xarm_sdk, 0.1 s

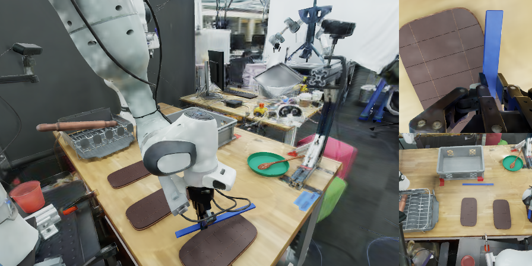R 445 -183 56, -1 1 -100, 22 98 1, 18. Camera 219 -526 546, 51 75 -43, 81 -58 -5
arm.set_servo_cartesian([445.4, -183.3, 55.9, 179.4, -0.9, 167.6])
arm.set_gripper_position(172)

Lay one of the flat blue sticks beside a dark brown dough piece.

arm.set_servo_cartesian([447.0, -218.9, 57.2, 179.9, -0.1, 171.5])
arm.set_gripper_position(2)
